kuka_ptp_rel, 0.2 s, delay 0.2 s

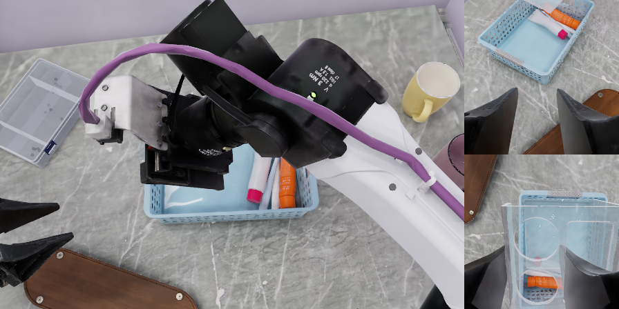R joints 42 122 140 -74 -23 -39, 330 53 277, 13 64 -76, 99 -7 11, 51. L joints 17 71 52 -36 74 54, 285 228 223, 42 -88 -22, -90 -43 0, 44. Camera 134 15 743, 38 -6 -92, -14 -99 0

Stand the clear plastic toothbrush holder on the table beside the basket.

R: PTP_REL {A1 1.72, A2 -6.58, A3 -11.68, A4 4.51, A5 0.11, A6 0.28}
R: GRIP(10.8)
L: GRIP(44.5)
